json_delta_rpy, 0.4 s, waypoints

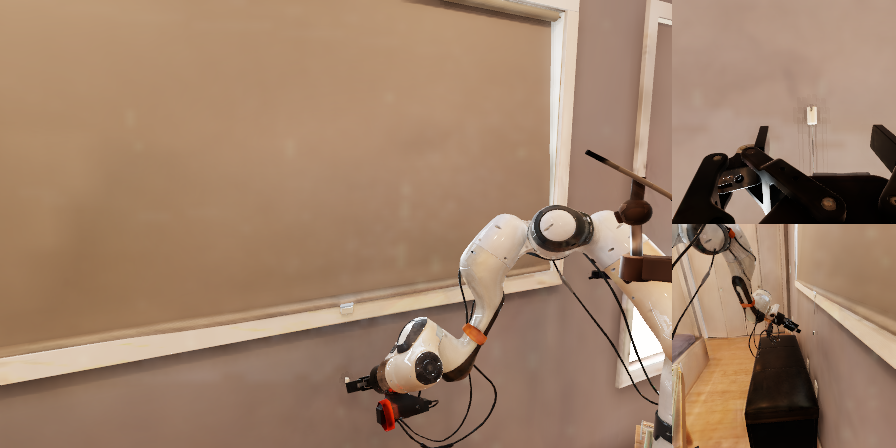R 726 123 74, 76 -40 -51, 46 89 -1, 88. Camera 72 1128 693, 59 -80 -13, -80 -60 -1

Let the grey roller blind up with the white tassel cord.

{"arm": {"position": {"x": 5.6, "y": 2.0, "z": 0.6}, "rotation": {"roll": 0.1, "pitch": -0.6, "yaw": 0.7}}}
